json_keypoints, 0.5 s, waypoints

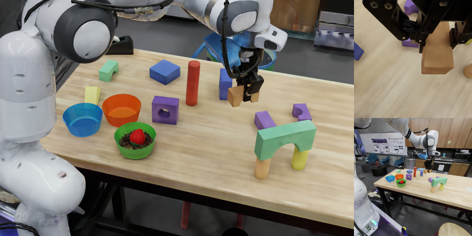R 542 -263 181, 0 1 -100, -67 -74 -1, 36. Camera -498 -585 983, 69 35 -64, 45 -89 0
{"arm": {"points": [542.0, -264.3, 301.3, 560.8, -242.6, 181.5, 523.2, -283.9, 181.1]}}

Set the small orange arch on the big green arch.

{"arm": {"points": [496.3, -385.8, 335.1, 502.5, -379.0, 215.1, 488.3, -393.1, 215.2]}}
